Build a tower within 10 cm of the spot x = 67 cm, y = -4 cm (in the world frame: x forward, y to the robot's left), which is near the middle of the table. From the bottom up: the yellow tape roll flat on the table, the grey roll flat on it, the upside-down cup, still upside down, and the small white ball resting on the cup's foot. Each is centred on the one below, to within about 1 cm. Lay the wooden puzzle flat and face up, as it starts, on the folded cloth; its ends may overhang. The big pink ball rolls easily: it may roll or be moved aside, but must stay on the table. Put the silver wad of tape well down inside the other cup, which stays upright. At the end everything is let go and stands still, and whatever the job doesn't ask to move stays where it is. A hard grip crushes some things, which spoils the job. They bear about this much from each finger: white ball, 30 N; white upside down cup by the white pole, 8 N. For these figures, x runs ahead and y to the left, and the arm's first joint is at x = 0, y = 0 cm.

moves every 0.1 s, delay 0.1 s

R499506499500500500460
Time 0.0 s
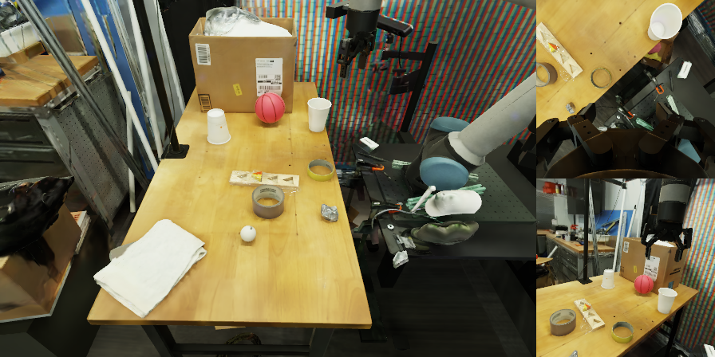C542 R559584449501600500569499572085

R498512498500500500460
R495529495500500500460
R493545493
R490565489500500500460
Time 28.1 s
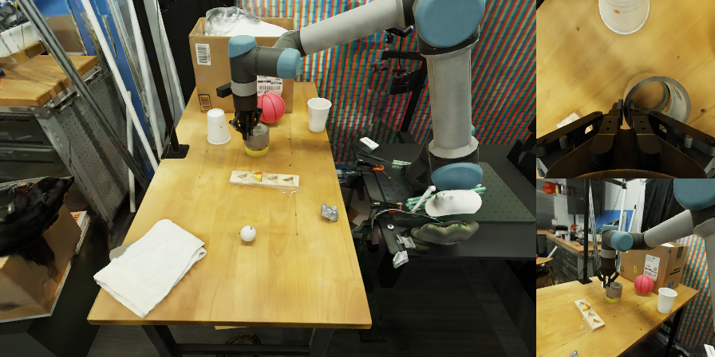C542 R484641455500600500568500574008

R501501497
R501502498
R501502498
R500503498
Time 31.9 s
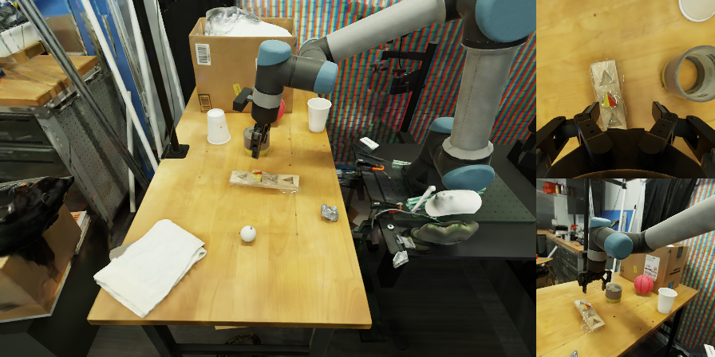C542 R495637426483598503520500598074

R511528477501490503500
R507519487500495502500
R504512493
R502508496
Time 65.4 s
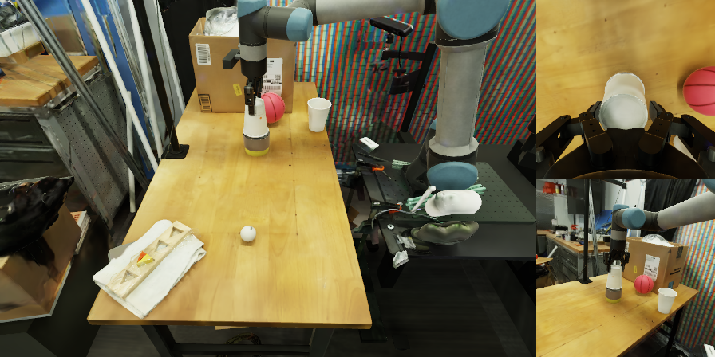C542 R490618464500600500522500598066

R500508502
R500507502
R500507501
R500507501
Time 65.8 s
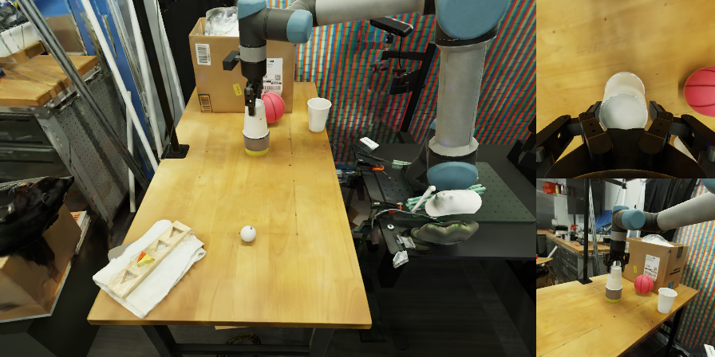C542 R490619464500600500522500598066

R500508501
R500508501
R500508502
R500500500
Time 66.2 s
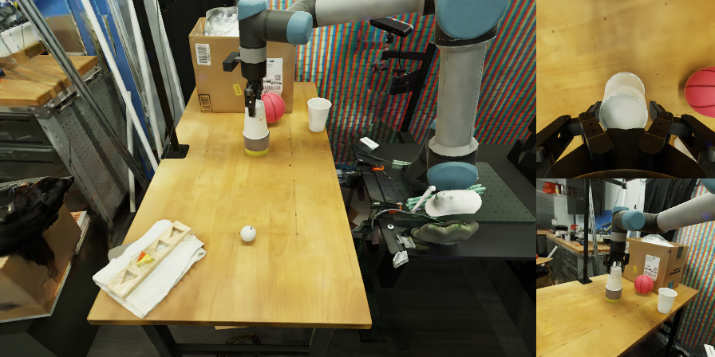C542 R490620464499600500522500598066

hold
hold
hold
hold
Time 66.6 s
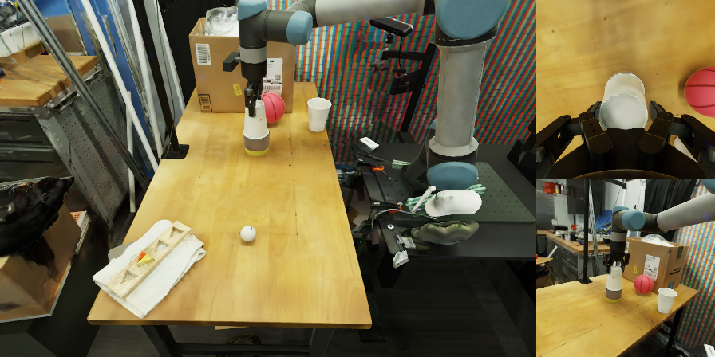C542 R490620464500600500522500598066

hold
hold
hold
hold
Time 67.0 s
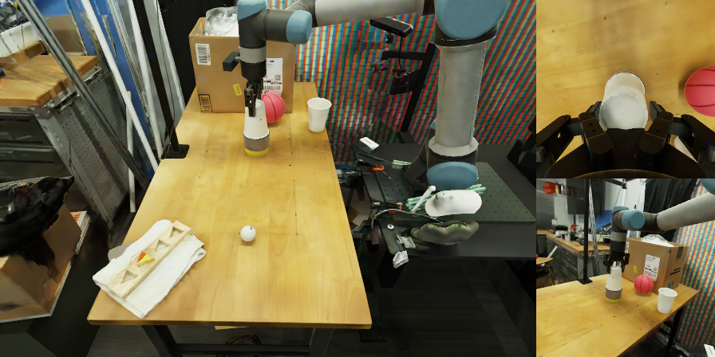C542 R490620464500600500522500598066

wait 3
R500499500500500501512
R500499500500500501512
R500499500500500501512
R500499500500500501512
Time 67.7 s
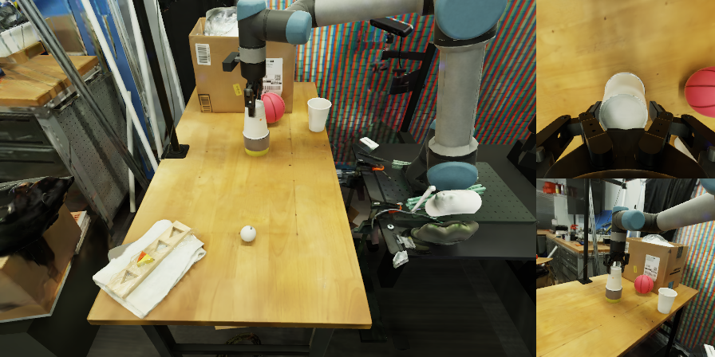C542 R490620464500600500522500598072

R501499500500500501507
hold
R501492500
R501486500
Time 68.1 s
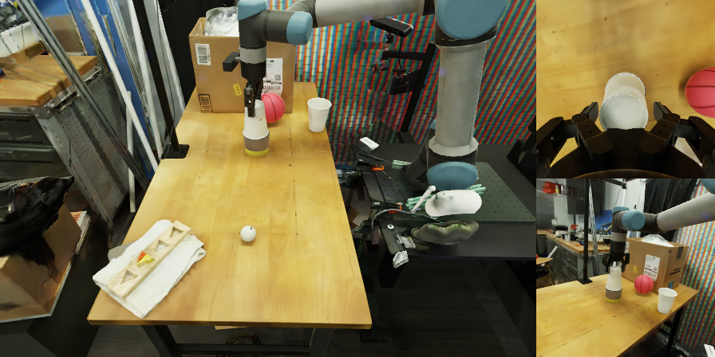C542 R490620463499600500522500598078

R500469494
R500453489
R499450470
R498451452
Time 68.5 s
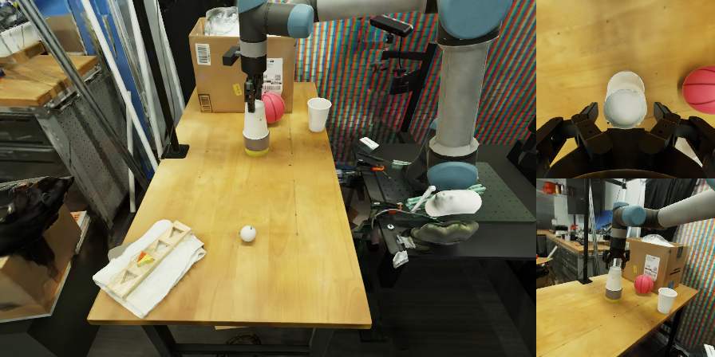C542 R490612462499600500522500598078

R498470431
R498488414
R498510405
R498525400
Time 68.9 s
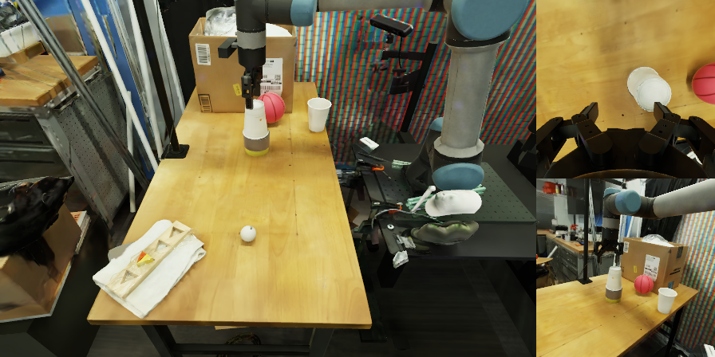C542 R490606445499600500522501598078

R498537398
R498546398
R498552399
R498555399
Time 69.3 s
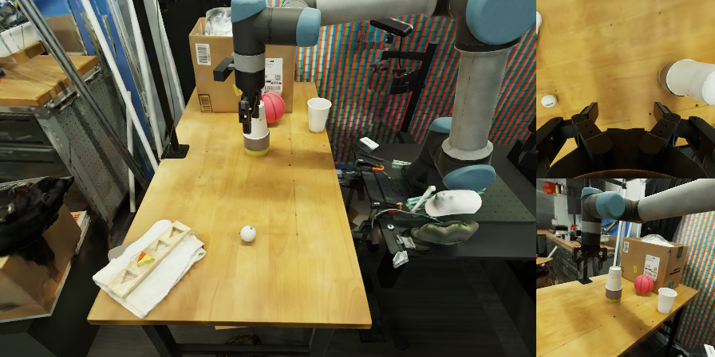C542 R489614421498600500522501598078

R499556400
R499556400
R499557400501500498500
R499557399
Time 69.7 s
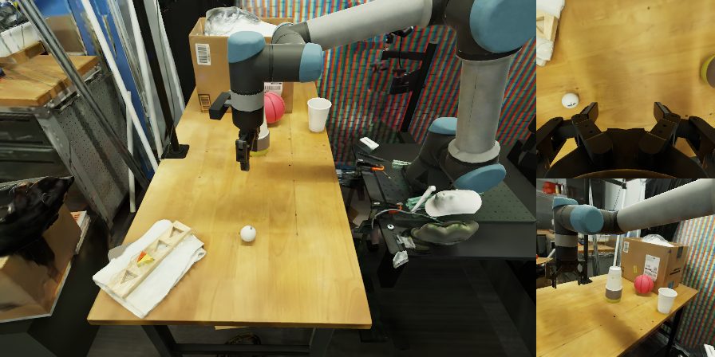C542 R488627397498600499522501598078

R499554406
R498549412
R499540430
R499531446
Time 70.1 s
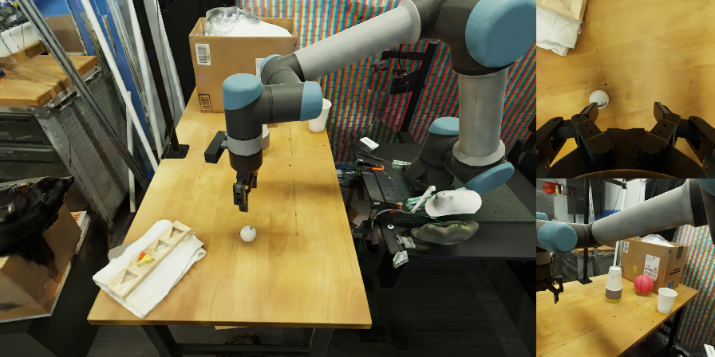C542 R488639375500600500522500598078

R499521464
R499513478
R499508488
R499505494
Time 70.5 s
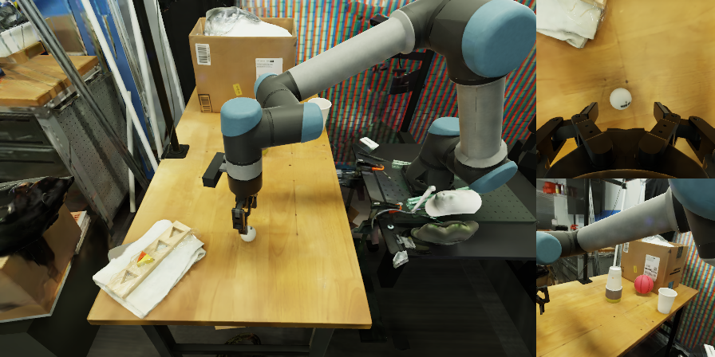C542 R488643367500600500522500598078

R499504496
R499503498
R499502499
hold
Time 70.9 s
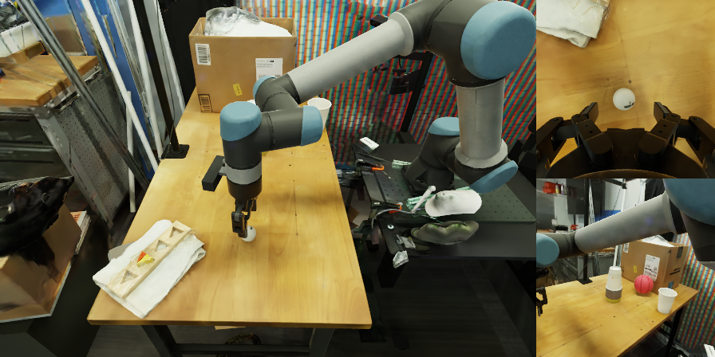C542 R488644366500600500522500598078

hold
hold
hold
R500502500500500500480
R500506500499500500480
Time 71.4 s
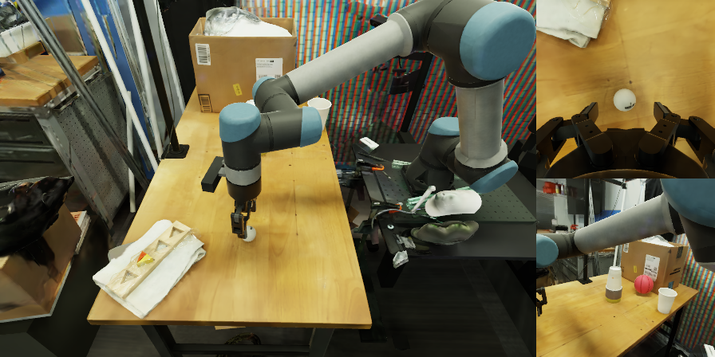C542 R488644366500600500522500598078

R500509500499500500480
R500513499
R501515499500500500486
R501516500
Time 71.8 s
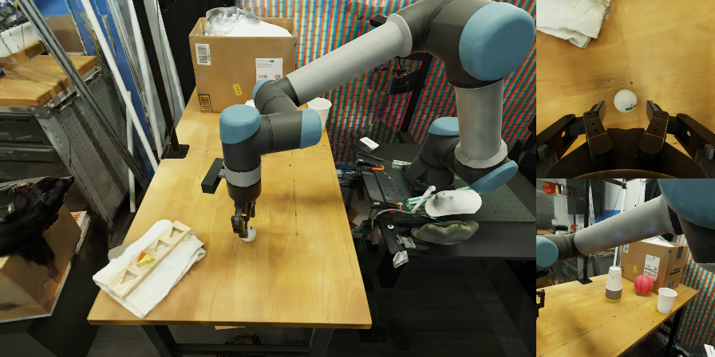C542 R487646366500600500522500598058

R501517500
R501517500
R501517500
R502517500
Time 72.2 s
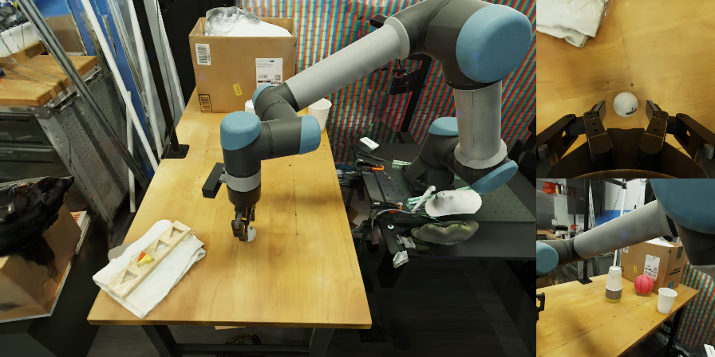C542 R487650366499600500522500598058

R502513500
R502510500
R502506500
R502504500
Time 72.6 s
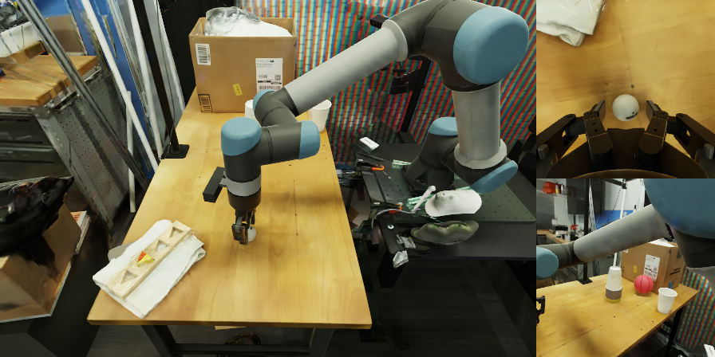C542 R487652366499600500522500598058

R502503500
hold
hold
hold
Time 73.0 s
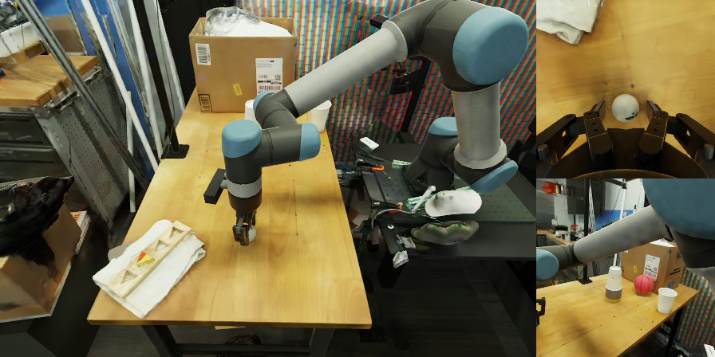C542 R488653366500600500522500598058

hold
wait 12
R499499500499500500479
R499499500499500500479
R499499500499500499479
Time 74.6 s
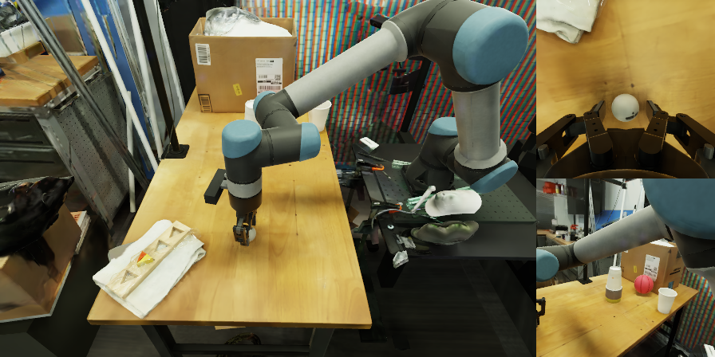C542 R488653365500600500522500598058

hold
R500500500500500500486
hold
hold
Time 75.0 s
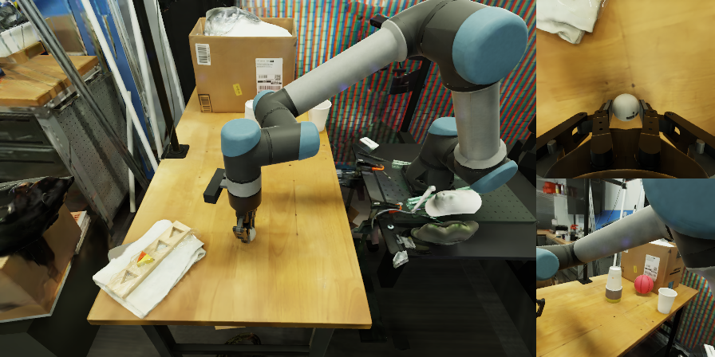C542 R488653365500600499522501598037

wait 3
R501495502
R501488504
R501474518
R501461531
R500449551
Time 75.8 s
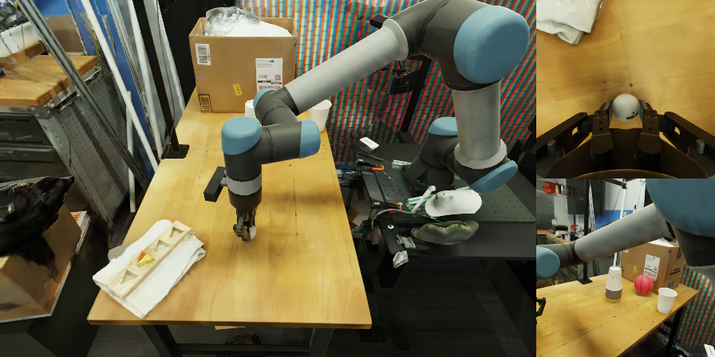C542 R488650368500600500522500598037

R501441567
R502438580
R503438588
R503439593
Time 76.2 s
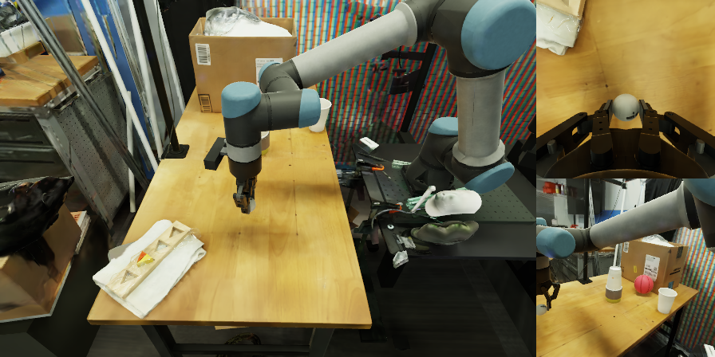C542 R488636384500600500522500598037

R504440595
R504441597
R504441597
R504441598
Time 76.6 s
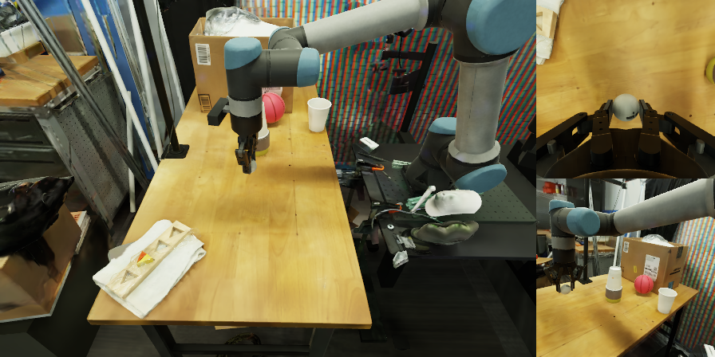C542 R488624404500600500522500598037

R504441598
R504442599
R504443599
R504449600
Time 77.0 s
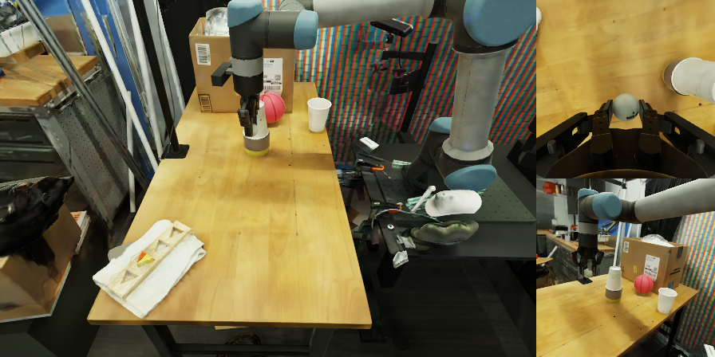C542 R489610430500600500522500598037

R503455601
R503473590
R503490580
R503504557
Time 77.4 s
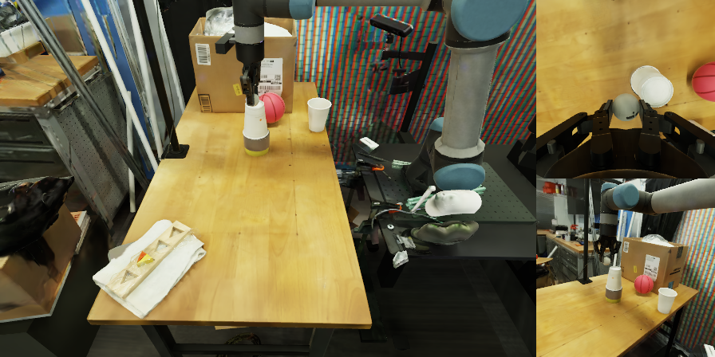C542 R490602453500600500522500598037

R502514538
R501513522
R501510512
R500507506
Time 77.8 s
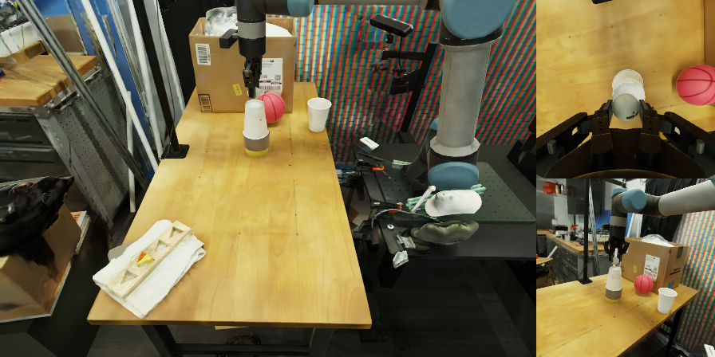C542 R490604462500600500522500598037

R500504503
R500502501
hold
hold
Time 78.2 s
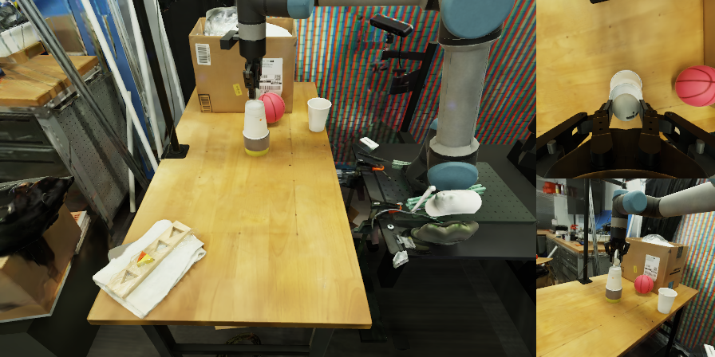C542 R490605463500600500522500598037

hold
R500502500
R500503500
R500503500
R500504500
R500504500
R500504500
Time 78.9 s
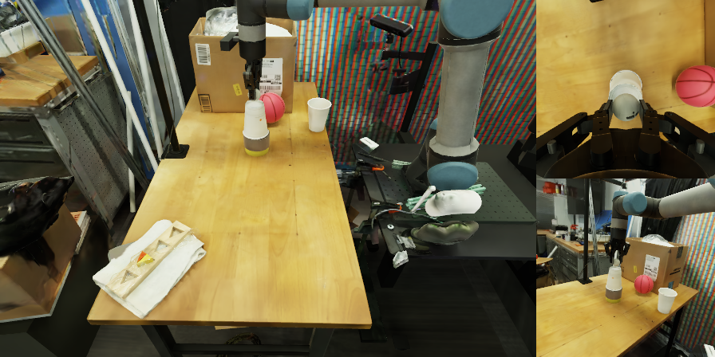C542 R490606463500600500522500598037

R500503499
R500503499
R500503499
R500503499
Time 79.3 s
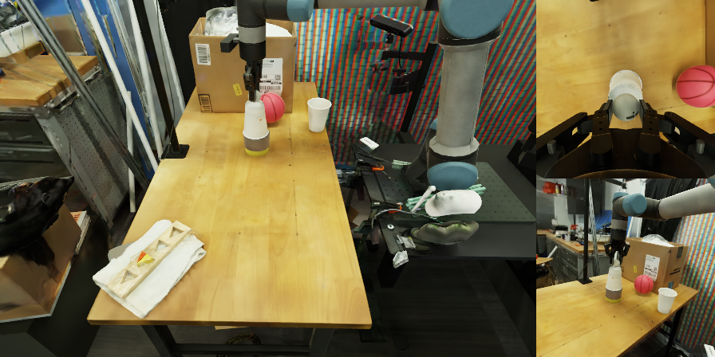C542 R490607463500600500522500598037

R500503499
R500504499
R500504499
R500504499
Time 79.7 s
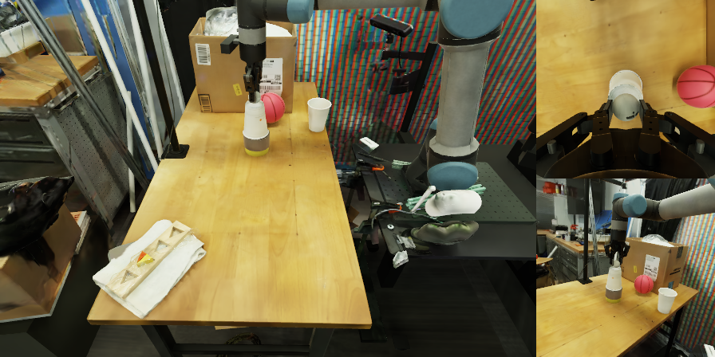C542 R490608463500600500522500598037

R500503500
R500503500
R500503500
R500503500
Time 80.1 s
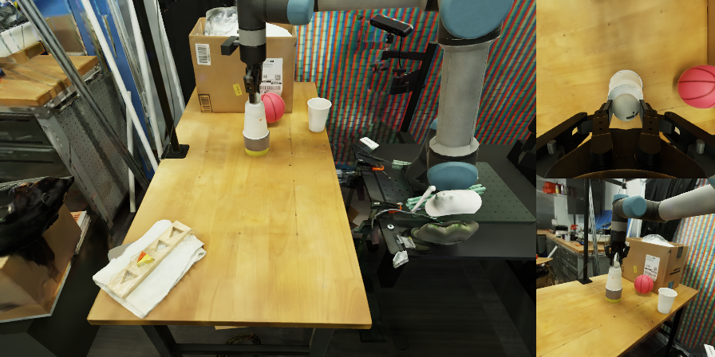C542 R490609463500600500522500598037

R500503500
R500502499
R500502499
R500503499
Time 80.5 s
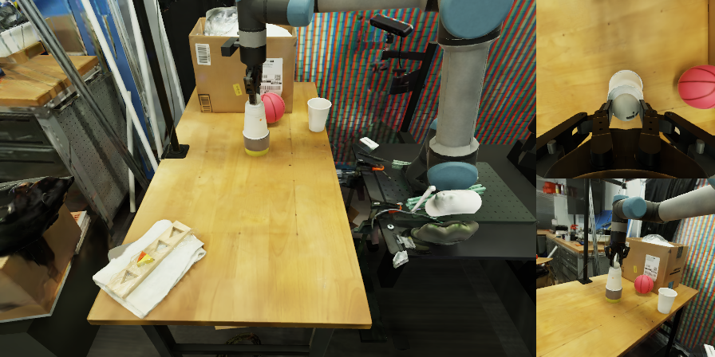C542 R491609463500600500522500598037

R500502499
R500500500
hold
hold
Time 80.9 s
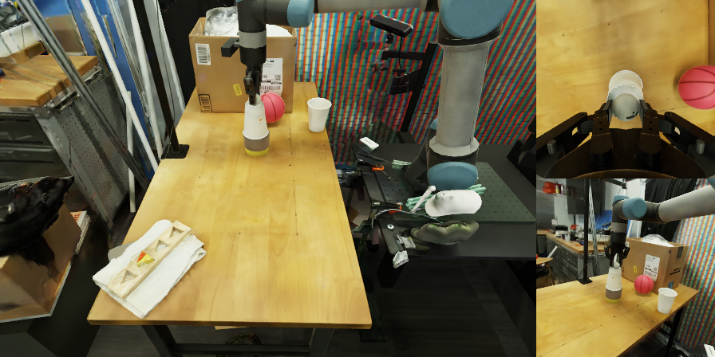C542 R490610463500600500522500598037

R500498500
R501497500
R501496499
R501495499
R500495499
R500495499500500500540
R500495500500500500540
R500496500500500500540
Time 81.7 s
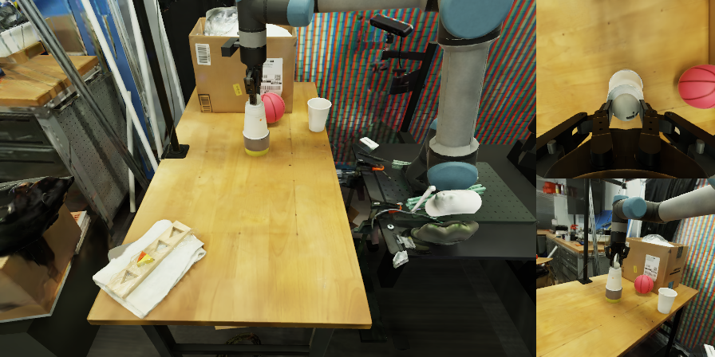C542 R491609463500600499522500598037

R500496500500500501540
R499497500500500501536
R499497500500500501521
R500492500500500501507
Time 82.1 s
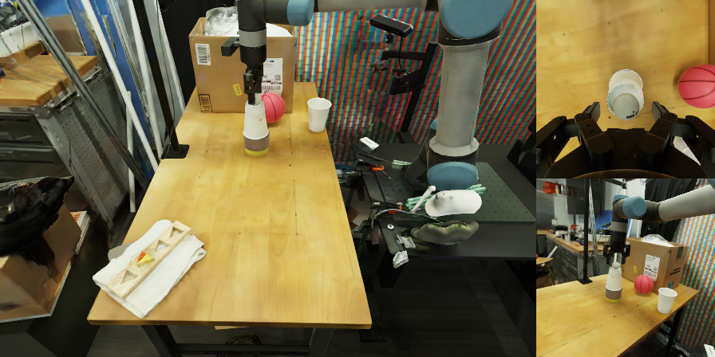C542 R491609463500600499522501598075

R500487500
R504472499
R509459499
R516449498
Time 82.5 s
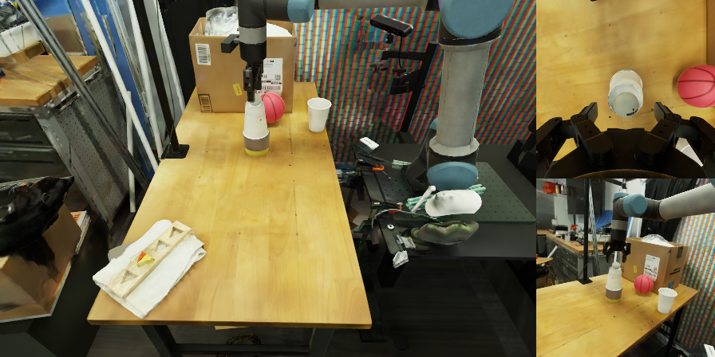C542 R491605463500600499522501598080

R522443497
R523451497
R521460497
R515473498
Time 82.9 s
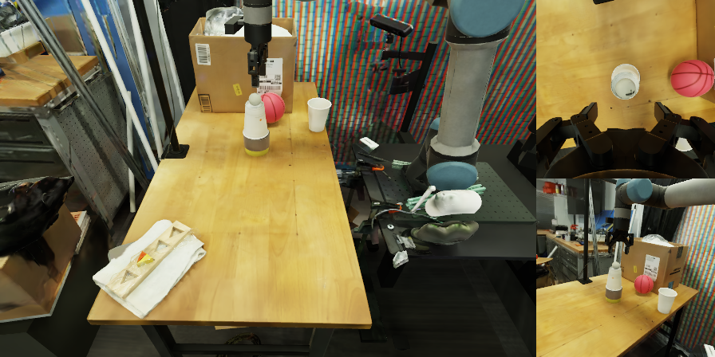C542 R496592462500600499522501598080

R510484499
R506491499
R503496500
R502498500
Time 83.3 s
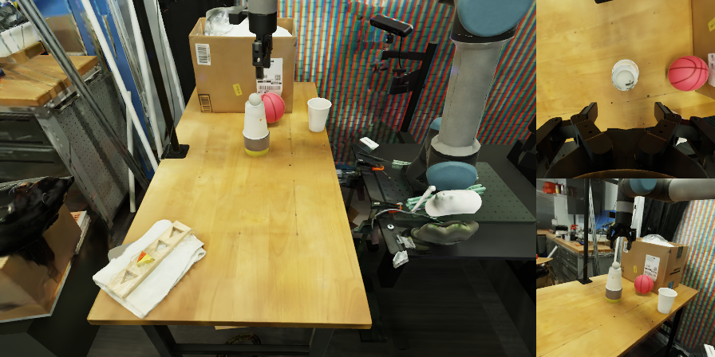C542 R498589462500600499522501598080

R501498500
hold
hold
hold
hold
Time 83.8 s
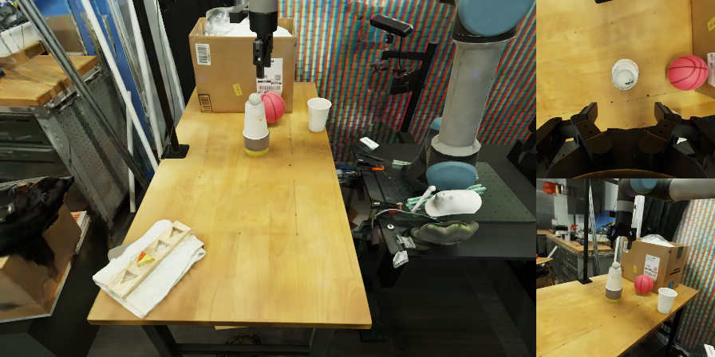C542 R498588462500600499522501598080

hold
hold
hold
hold
